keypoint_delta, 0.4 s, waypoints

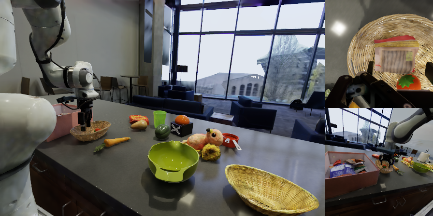R -398 323 800, 1 100 -9, -13 9 99, 79. Camera 382, 1 23 97, 100 -4 0

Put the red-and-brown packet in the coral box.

R499544495501502505500498505
